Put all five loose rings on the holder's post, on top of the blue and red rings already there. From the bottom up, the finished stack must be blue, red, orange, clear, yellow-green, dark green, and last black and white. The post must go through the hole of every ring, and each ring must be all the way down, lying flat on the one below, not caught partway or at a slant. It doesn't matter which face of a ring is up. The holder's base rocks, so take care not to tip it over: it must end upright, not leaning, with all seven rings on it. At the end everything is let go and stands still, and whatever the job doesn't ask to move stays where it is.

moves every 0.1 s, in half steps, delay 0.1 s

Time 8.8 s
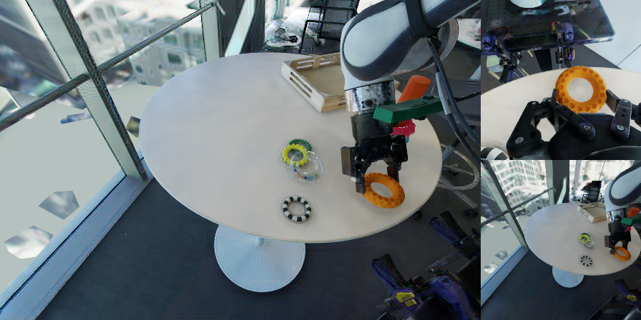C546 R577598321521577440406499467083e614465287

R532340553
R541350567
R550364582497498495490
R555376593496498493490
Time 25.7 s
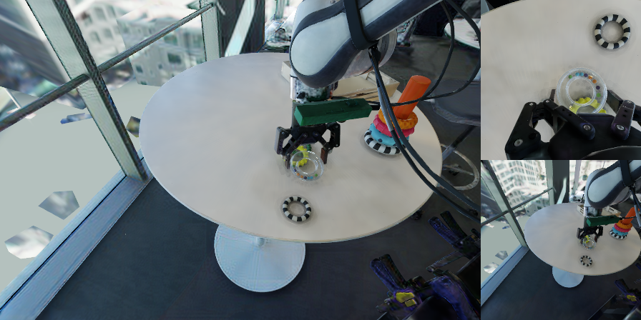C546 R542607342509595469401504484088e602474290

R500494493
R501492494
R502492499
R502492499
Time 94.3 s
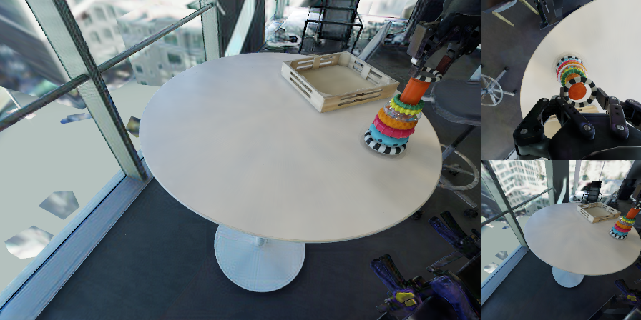C546 R601558367501600501401502484060e638449260

R506502513
R501498513
R500496512
R500494512
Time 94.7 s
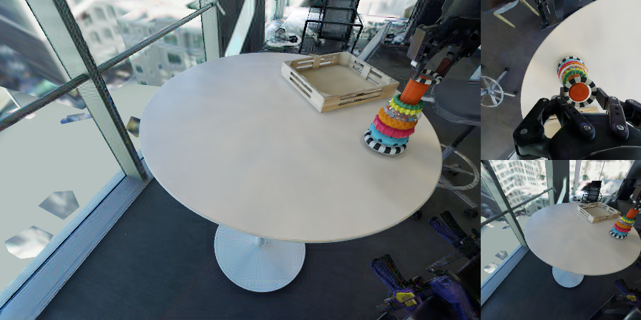C546 R602559367502600500401502484060e638449261

R501496509
R500498504
hold
R497500495
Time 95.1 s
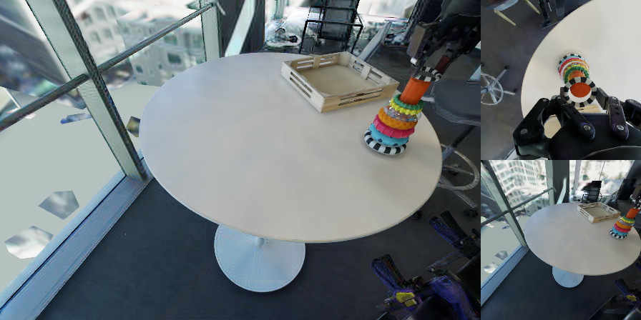C546 R602558369502600501401502483060e637449262

R496498493
R498498494
R498498497
R498498497
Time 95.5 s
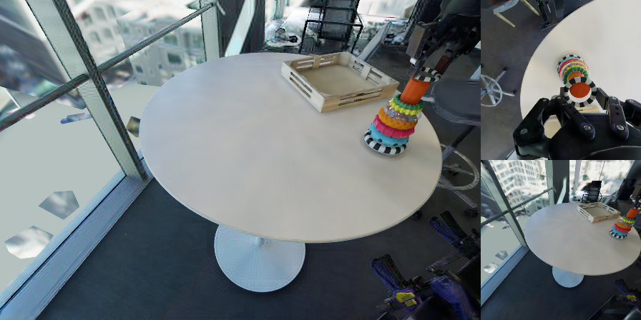C546 R602558369502600500401501483060e637449262

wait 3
R499506498
R499512498497500499490
R499516498
R499520498
R500522500496500498490
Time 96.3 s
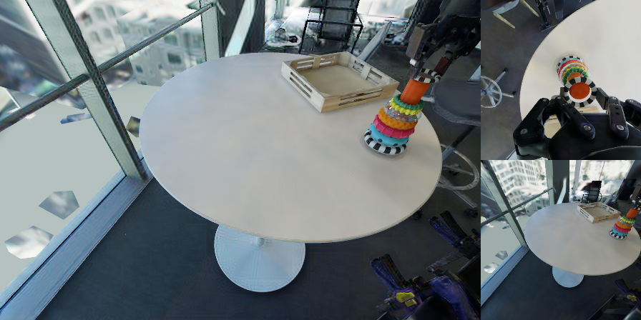C546 R602559368502600498401501483060e637449263

R498520501
R499522503
R498522504
R498520504499500498490
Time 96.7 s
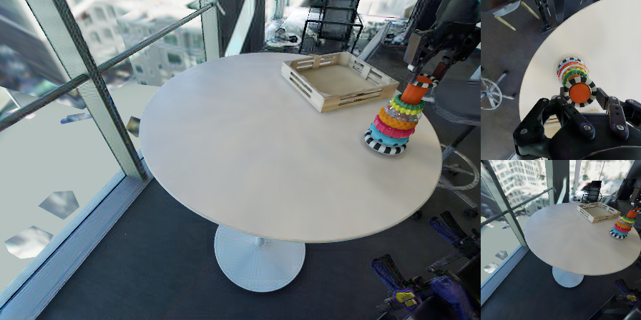C546 R602562367502600497401502484060e636450264

R498522504
R497522507
R497520507
R495522508506500501490
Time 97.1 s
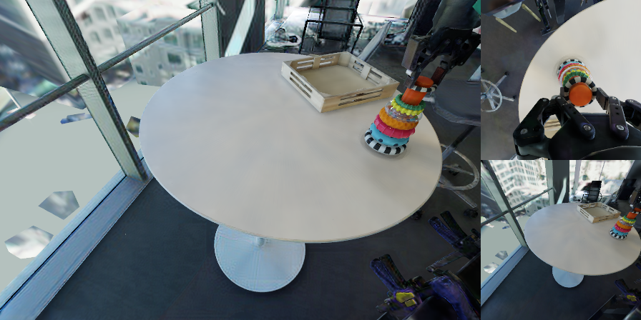C546 R602564367503600495401502484060e635450265

R495524508507500503490
R495524508508500505490
R496526505508500505490
R498528504509500503490
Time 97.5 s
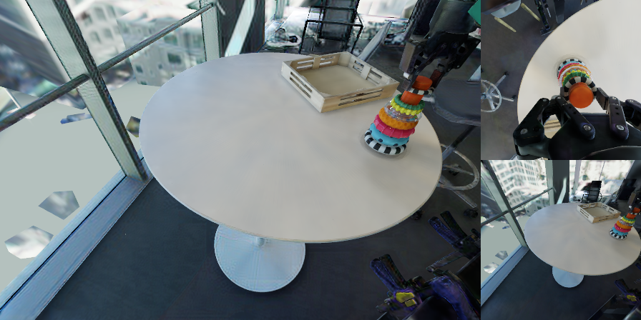C546 R602566367503600495401502484060e635450266

R499526503509500503490
R499528503508500505490
R499528503507500503490
R499526503507500503490
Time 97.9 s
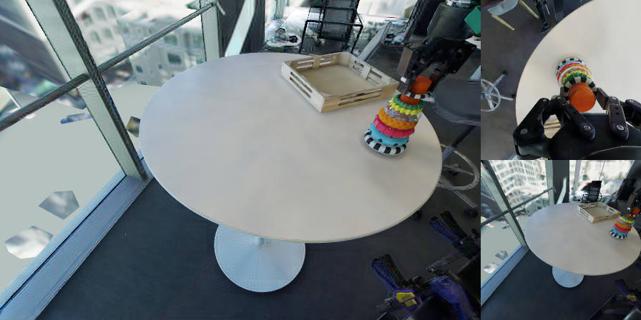C546 R602568367502600497401501484060e634450267

R501522502506500501490
R501516502506500501490
R499512503507500503490
R499510503507500503490
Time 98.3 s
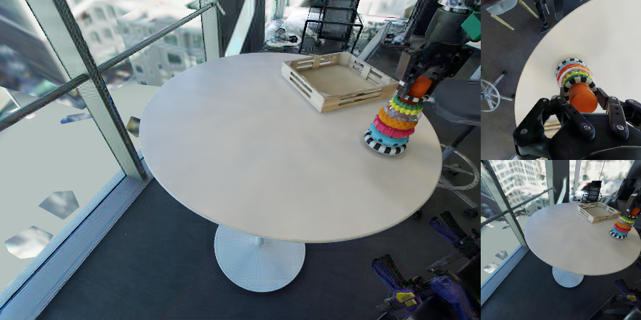C546 R602570367502600497401501484060e634451267

R499510503507500503490
R500508500
R502504499
hold
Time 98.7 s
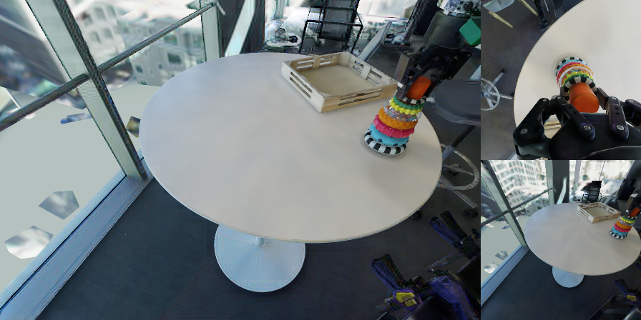C546 R602572368501600499401501484060e634451267

hold
R502494499
R502494499
R501496497
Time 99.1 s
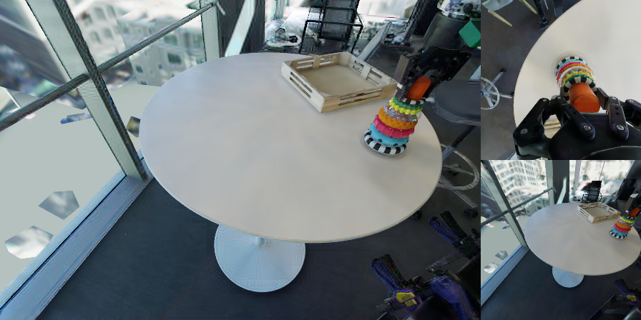C546 R602572368501600500401501484060e634450267

hold
hold
hold
R500500500499500498520
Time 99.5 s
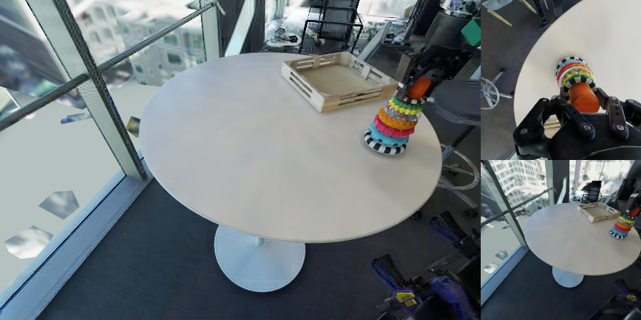C546 R602571368501600500401501484060e635450267

R500500500499500498520
R500498500499500498520
R500498500499500498513
R500486500
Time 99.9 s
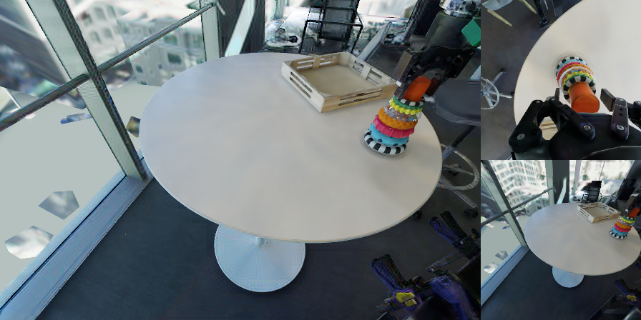C546 R602571368501600500401501484077e635450266

R498472501
R498440501
R500414500
R500392500
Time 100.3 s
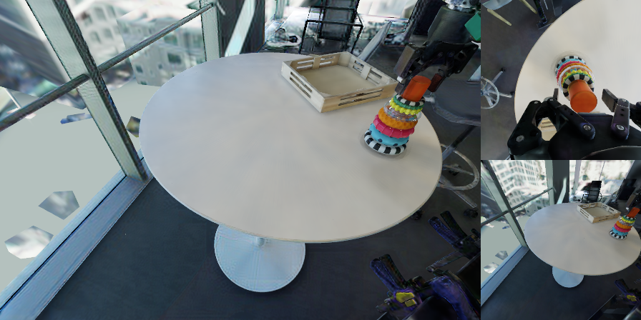C546 R602568368500600500401500484079e636450265

R502380499
R503392498
R506408498
R506444498498500494500
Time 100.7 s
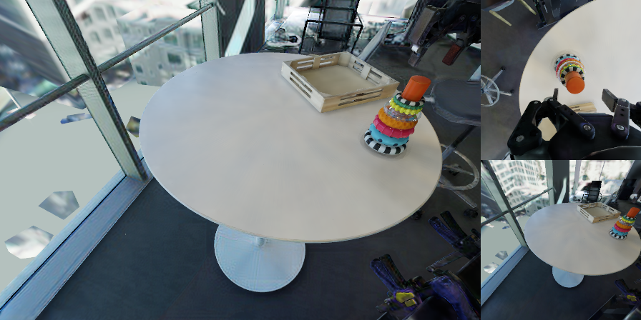C546 R601552368498600500401498483079e639448259

R507472500497500492500
R508492502497500492500
R507500503497502492500
R508500505497502492500
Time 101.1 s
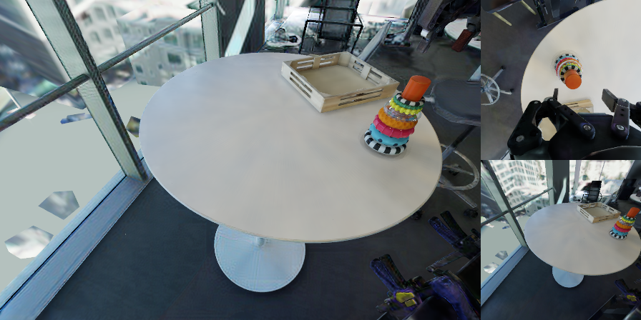C546 R601546367498600501401498483079e640448257

R508500505497502492500
R504500507498502494500
R502500506
R499502506
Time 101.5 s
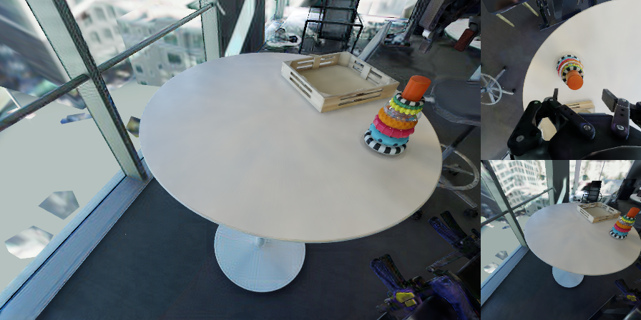C546 R602546367500600500402500483079e640448257

R500502504
hold
hold
hold
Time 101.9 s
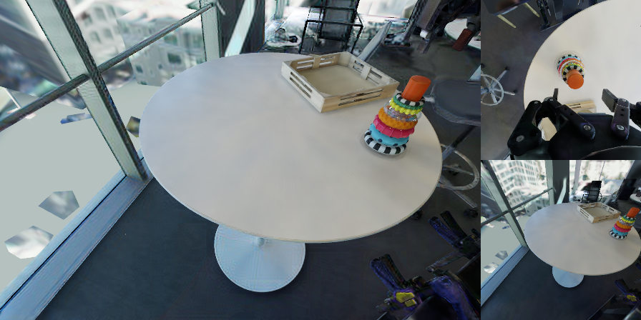C546 R602547368501600500401501484079e640448258

hold
hold
hold
hold
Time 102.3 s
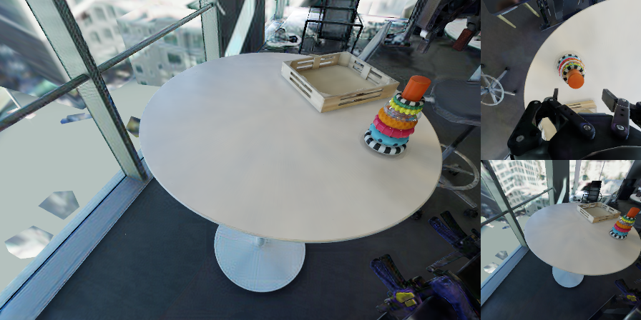C546 R602547368501600500401501484079e639448258

hold
hold
hold
hold
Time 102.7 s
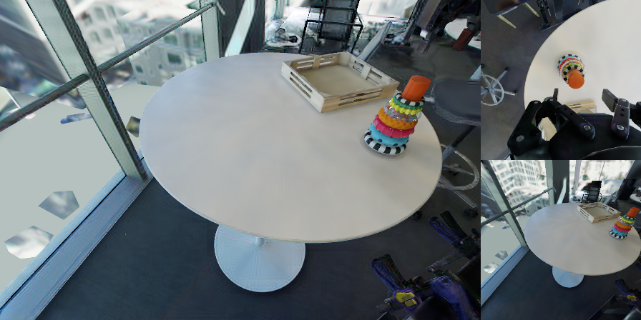C546 R602547368501600500401501484079e639448258

hold
hold
hold
hold
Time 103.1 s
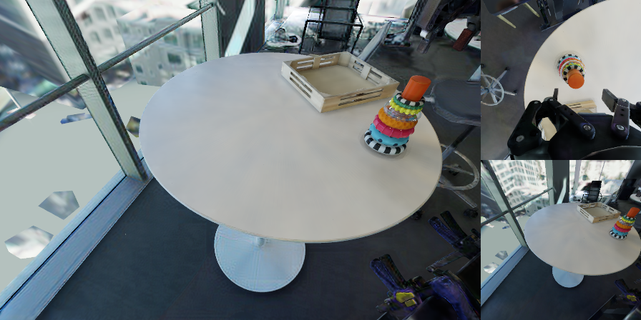C546 R602547368501600500401501484079e639448258

done
